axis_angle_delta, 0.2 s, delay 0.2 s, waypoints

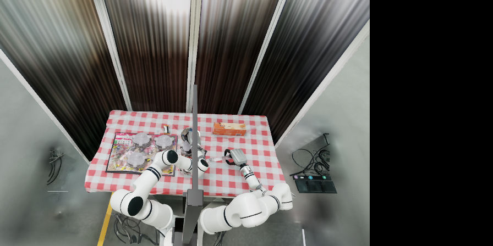R 415 -227 74, 7 74 -67, 89 26 38, 24, tips -21 100 109, -39 121 136, -35 88 77, -47 85 61, -66 89 51. L 469 6 107, 0 18 -98, 99 -11 -2, 93, tips 9 76 135, 22 155 141, 29 86 94, 42 85 73, 60 88 60. Camera -195 20 1352, 56 2 -83, 7 -100 2

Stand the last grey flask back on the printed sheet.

right position: 0.0 0.0 0.0; gripper: 0.0; thumb: 0.0 0.0 0.0; index: 0.0 -0.1 0.0
left position: 0.6 0.2 0.7; rotation: 0.21 -0.97 0.13 1.1; gripper: 6.8
